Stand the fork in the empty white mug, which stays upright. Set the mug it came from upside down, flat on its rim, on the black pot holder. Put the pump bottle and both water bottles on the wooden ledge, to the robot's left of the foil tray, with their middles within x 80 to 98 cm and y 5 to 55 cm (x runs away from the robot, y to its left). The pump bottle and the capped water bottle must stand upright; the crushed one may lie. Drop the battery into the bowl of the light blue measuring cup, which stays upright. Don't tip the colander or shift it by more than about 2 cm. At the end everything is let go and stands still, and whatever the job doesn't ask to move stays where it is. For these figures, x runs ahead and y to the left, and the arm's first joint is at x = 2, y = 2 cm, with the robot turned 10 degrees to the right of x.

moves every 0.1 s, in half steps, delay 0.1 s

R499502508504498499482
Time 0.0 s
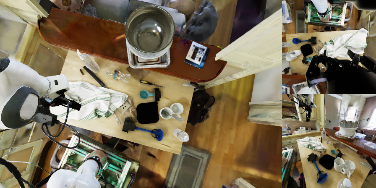C583 R412658255504597475405511528088e408588153

R498506516508498501482
R496514541520492499485
R494522559530488500495
R492530584542484500500
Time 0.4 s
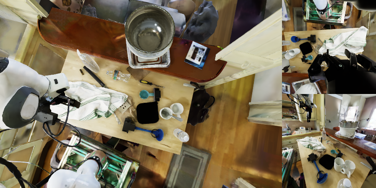C583 R411659260504598482404509527069e408588153

R492536596550480499500
R491538602556478498500
R489538605560476497500
R489538603562476497500
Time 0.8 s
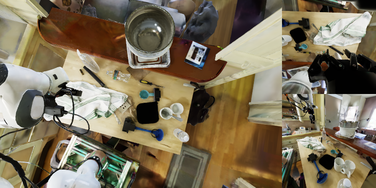C583 R410664276505600506402504520070e407588152

R489538603563476499500
R488538601561476499500
R489536603561476499500
R489538607559476500500
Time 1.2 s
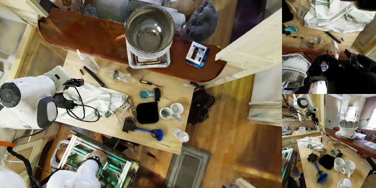C583 R408670294504592538400500510070e408588153

R488540611559476500500
R491540604553478500500
R494538596546482499500
R496528573534486499500
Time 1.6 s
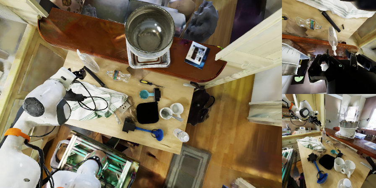C583 R406676311497574567400499497070e411588163

R500520555524490499500
R501508534514494498500
R499496522508496497500
R500488516506496497500
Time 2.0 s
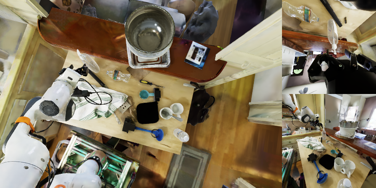C583 R406680316495568573400499494070e413589171

R504486514
R504488512
R504490512
R501492510
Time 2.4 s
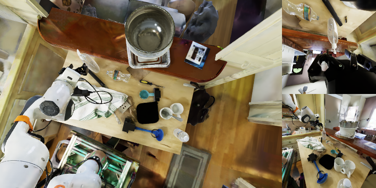C583 R406679317495567574400500493070e413589172

R501496508
R501500506
R501502504
hold
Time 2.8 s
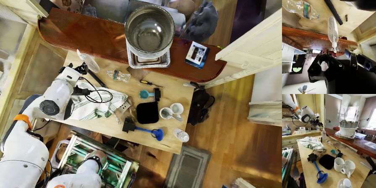C583 R406678318494567574400500492070e413589172

hold
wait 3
R500504502
R499508506
R497518521
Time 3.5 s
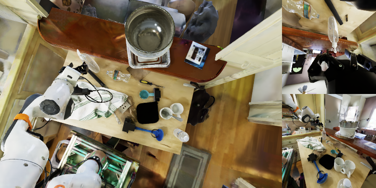C583 R406678318494567574400500493070e413589174

R495528533
R495540549
R495550563
R492556572
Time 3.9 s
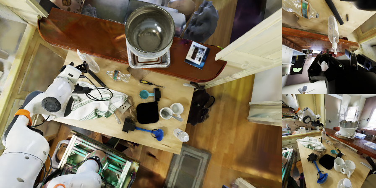C583 R405682322495567574400500493070e413591178

R495558578
R498554573
R498546567
R496532553
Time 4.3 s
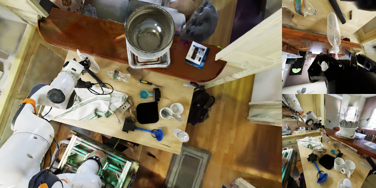C583 R404691332495567574400500493070e413595191

R496520539
R496508525
R496500515
R497494508
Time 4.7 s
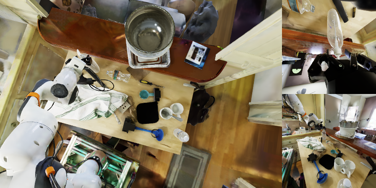C583 R404694336495567574400500493070e413598196

R497494505
R496496503500498500460
R498498500500498500460
R498498500500498500460
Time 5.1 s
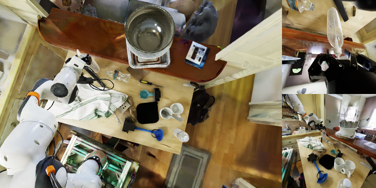C583 R404694337495567574400500493063e413598197

R500500500500500500460
R504500499500500500460
R502500500500500500461
R502500500498500500469
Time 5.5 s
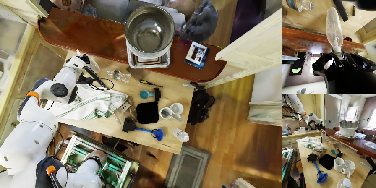C583 R403694337494567574400500492031e413598197

R502500500498500500469
R502500498498500500469
hold
hold
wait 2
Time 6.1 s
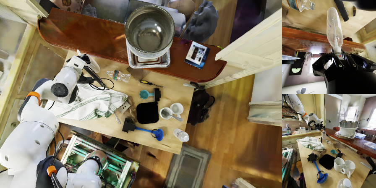C583 R404694337495567574400500492031e413598197

hold
R497500496
R497500496
R497500496
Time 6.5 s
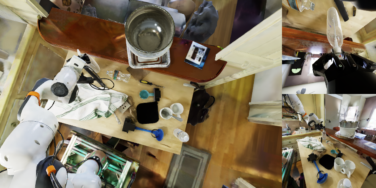C583 R404694337495567574400500492031e413598197

R497500496
R497500496
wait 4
R501488494
R503476490
R503440475502498500490
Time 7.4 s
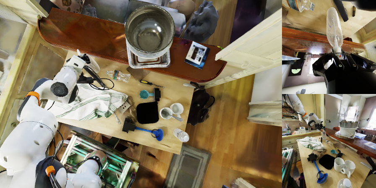C583 R404693337494568573400500492031e413597195

R501404464502496500490
R489364451
R477334441502496500490
R461320443502496502490
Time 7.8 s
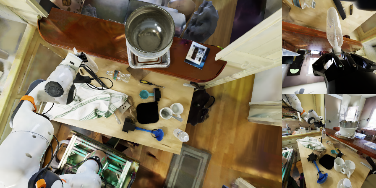C583 R403682335493568573401500490031e412594188

R454316448502496502490
R446326475
R440338505502494500490
R432366550504494499490
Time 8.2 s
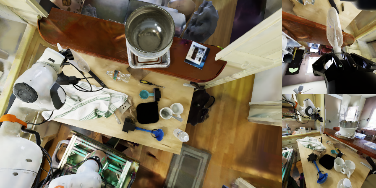C583 R397656328491568573401500488031e414589172

R427390585504494499490
R424428628504494499490
R421458665504492499490
R417484696504492501490
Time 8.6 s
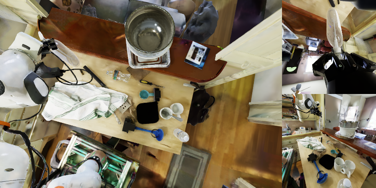C583 R387639336489568572401500485031e412591176

R416498714504492501490
R415504722504492501490
R413502725504494501490
R421504705507494503490
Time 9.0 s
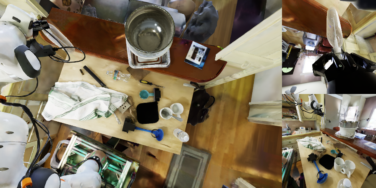C583 R378641356488570570402501482031e408599196

R428494690511494505490
R446478655517496506490
R463454625523498507490
R478458584521498507490
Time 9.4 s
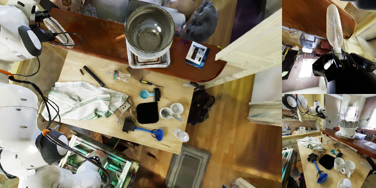C583 R369649378487571569402501480031e403616217

R487500550511498505490
R489522534507498503490
R490524528507498503490
R492512525507498503490
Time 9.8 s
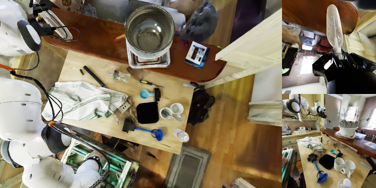C583 R368650382487570570402501481031e402622222

R491500523509498505490
R491494523509498505490
R491492523509498505490
R491492523509498505490
R491494522509498505490
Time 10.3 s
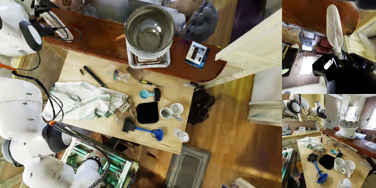C583 R368651382487570570402501480031e402623222

R493496521509498505490
R496500517507498503490
R501500510
R503498506
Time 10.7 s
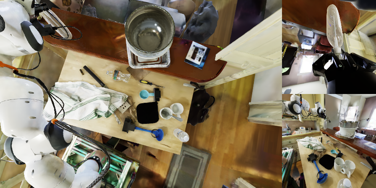C583 R367651385485567572402500480031e402624223

hold
R499496496
R497498496
R497502496
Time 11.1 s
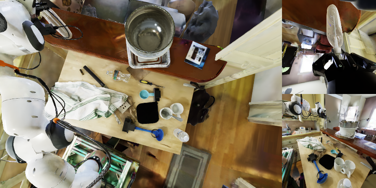C583 R367651385485567573402500480031e402625224

R499502496
R501502496
R501502496
R501502496
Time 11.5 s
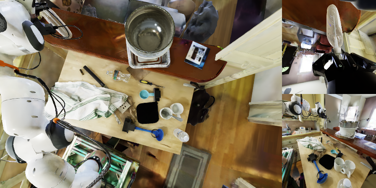C583 R367651385485567573402500479031e402625224

R501504496
R501504496
R501510496
R501514496
R501520496
R501522496
R502520498
R502516498
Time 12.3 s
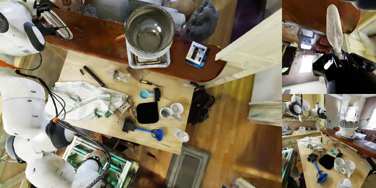C583 R367654385485567572402500479031e402625224

R502510498
R502510498
R503508495500502500539
R503508495500502500539
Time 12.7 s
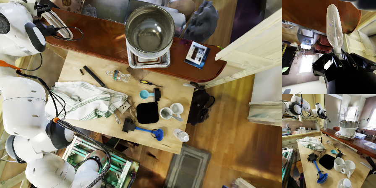C583 R367654385485567573402500479031e402625224

R504504485500502500539
R507500477498502500531
R513488448498502500522
R519474422498502500513
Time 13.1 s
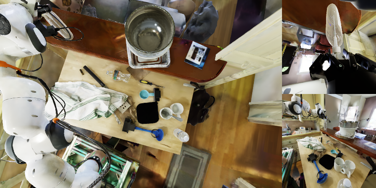C583 R367653384484566573402500479065e403622222

R525480395492500499500
R531492376488500498500
R531530366479496495465
R529564364473492492465
